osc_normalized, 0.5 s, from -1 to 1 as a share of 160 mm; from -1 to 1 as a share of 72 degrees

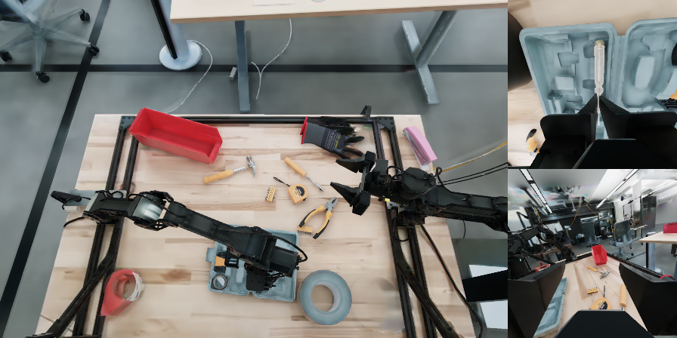R 65 -228 209, 32 95 5, 92 -30 -25, 80. L -145 -25 35, 1 -11 -99, 10 99 -10, 5. Camera -309 -19 1014, 43 2 -90, 1 -100 -2

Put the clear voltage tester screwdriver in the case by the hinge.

[0.000, 0.000, 0.000, 0.000, 0.000, 0.000, -1.00, -0.002, 0.000, -0.016, -0.006, -0.048, -0.003, 1.00]
